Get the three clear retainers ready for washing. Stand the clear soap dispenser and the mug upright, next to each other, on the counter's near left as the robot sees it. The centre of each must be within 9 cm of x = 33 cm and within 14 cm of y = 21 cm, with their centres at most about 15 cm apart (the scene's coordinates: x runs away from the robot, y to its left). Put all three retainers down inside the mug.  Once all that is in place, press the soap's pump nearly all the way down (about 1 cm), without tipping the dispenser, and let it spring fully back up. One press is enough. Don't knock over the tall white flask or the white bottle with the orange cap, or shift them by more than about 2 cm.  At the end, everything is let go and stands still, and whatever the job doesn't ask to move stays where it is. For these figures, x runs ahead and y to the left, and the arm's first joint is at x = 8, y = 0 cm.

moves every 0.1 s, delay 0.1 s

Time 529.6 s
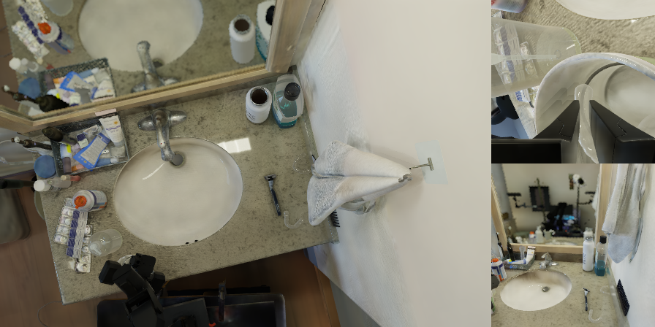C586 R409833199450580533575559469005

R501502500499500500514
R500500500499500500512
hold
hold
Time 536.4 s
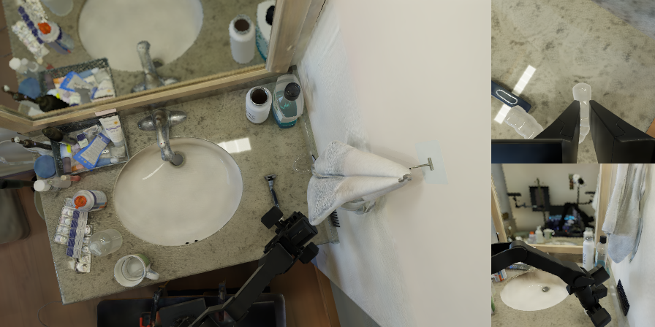C586 R536840227528593525572497431005

R435482501494475494495
R431481499494474493495
R429481495494472492495
R428482493494471492495
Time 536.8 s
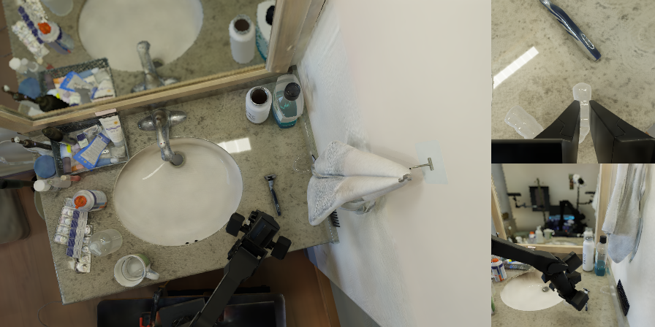C586 R510832228526592528591486460005

R429483491494470492495
R430482490495469492495
R430481487496466492495
R430481485496465491495
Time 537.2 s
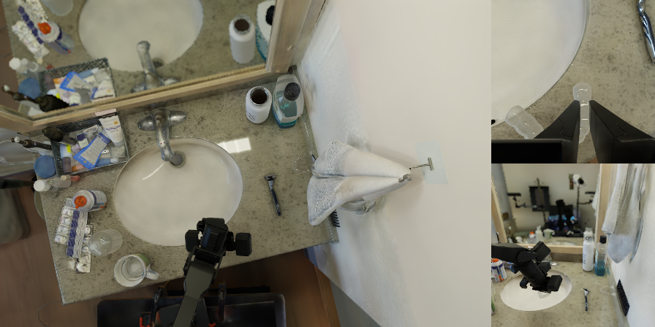C586 R485826225524592531597476497005

R431482482497463490495
R431482481498462490495
R432485478498460490495
R432487477499459490495
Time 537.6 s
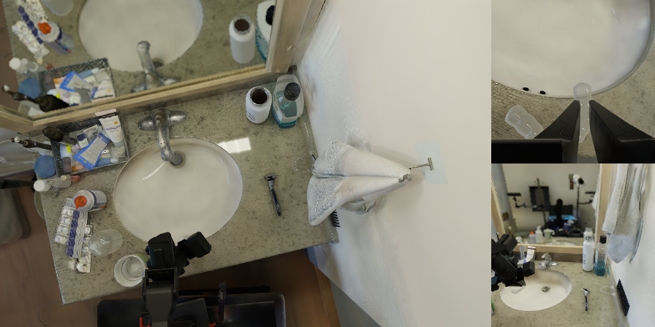C586 R454817217516590539577464552005

R434490475501458490495
R434494474502457489495
R440498475502460490495
R445500476503463491495
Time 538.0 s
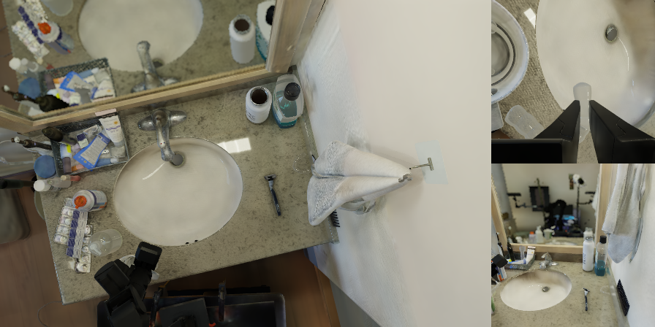C586 R428814207504589546530455584005

R461501483502474493495
R474500489502482495495
R489500495501492498495
R496500498
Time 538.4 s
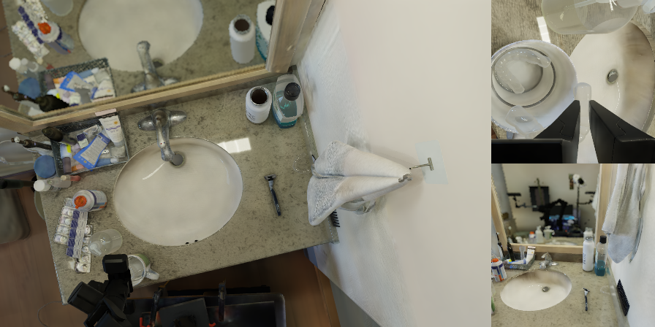C586 R414814201495588548496452588005

hold
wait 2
R500505500
R500510501
R500522500
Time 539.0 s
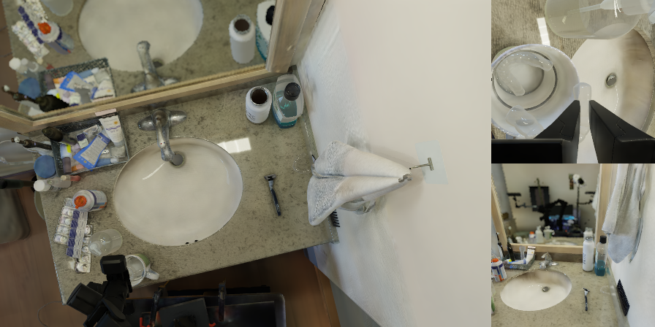C586 R413816201494587548495451587005

R500531500
R500534500
R499531500
R499525500
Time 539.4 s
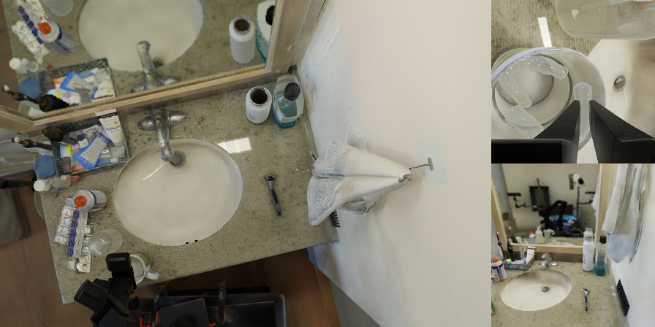C586 R413827201495587548495451587005

R499519499
R499511500
R500508500
R500503500500501501514
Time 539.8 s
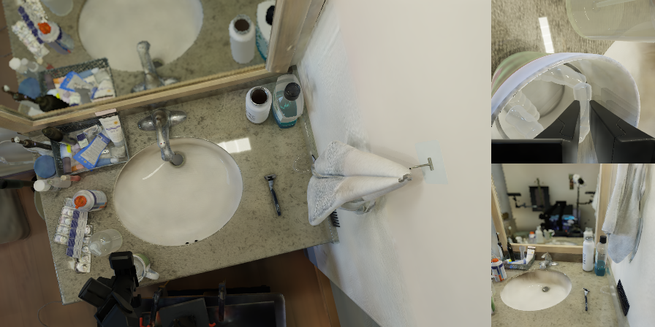C586 R413833201494587549495451587005

R500502499499500500514
R500501499499500500513
hold
hold
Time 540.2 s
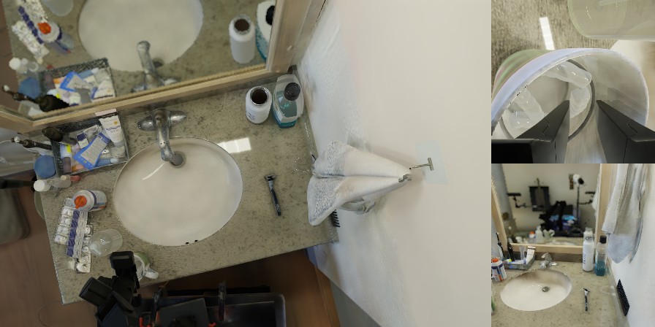C586 R413834201495588548496452587019

hold
R500496500
R500492500
R500479500
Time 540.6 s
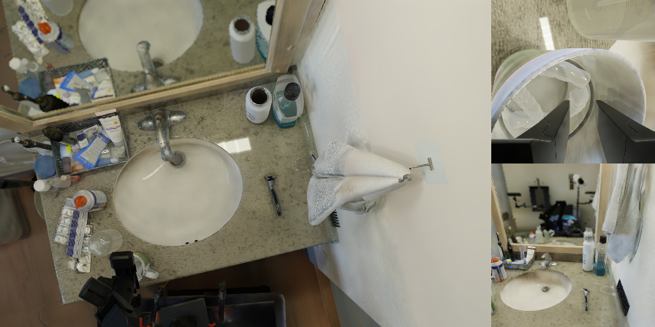C586 R413833201494588548496452587019

R501470499
R507464505501505502500
R513464511501510503500
R527473524502521507506
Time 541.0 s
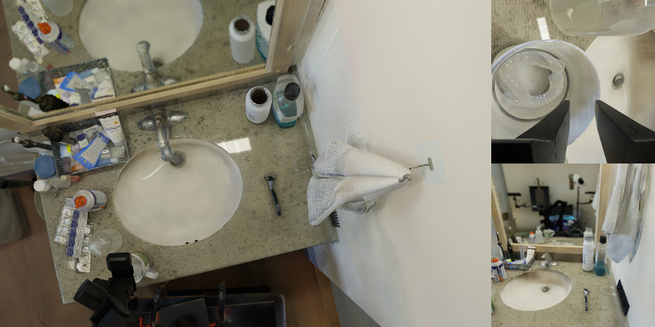C586 R415822202495587549500451587019

R538483533503530511506
R547494541503536513508
R550500543504537514500
R554506545506537514500
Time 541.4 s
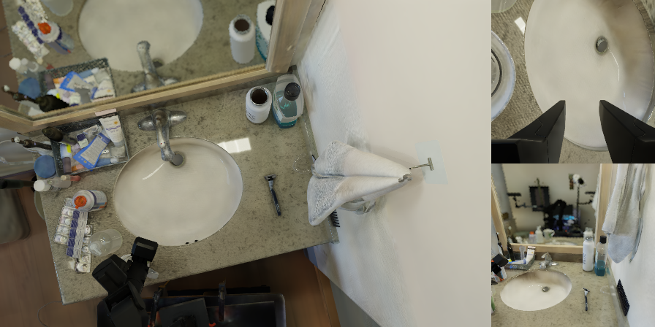C586 R430816216504585552542451576026

R555510544506536513500
R557512542507534512500
R558512541508533512500
R559512540509531511500
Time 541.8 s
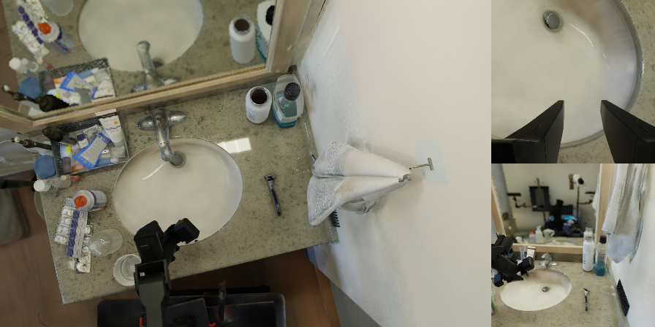C586 R452820233517582555580456540027

R559512538509529511500
R561512537510527510500
R562512536510526510500
R563511534510524509500
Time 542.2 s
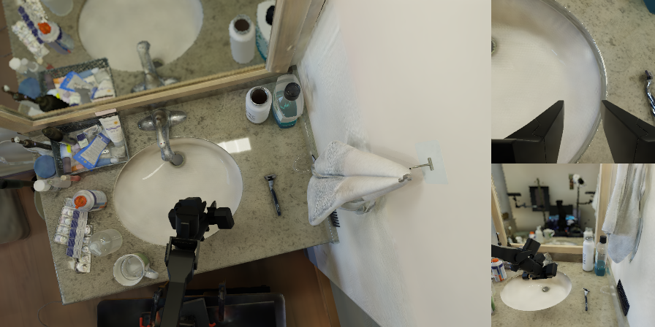C586 R477825248528578556594466499027

R563511532511523509500
R564512530511522508500
R564512529512521508500
R565513527512520508500
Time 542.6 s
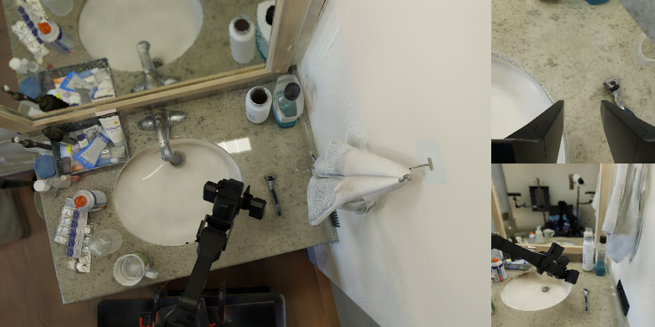C586 R499830259537574557592478468027

R566514526512519507500
R561517524511516506500
R557518523509514505500
R544518522506509503500
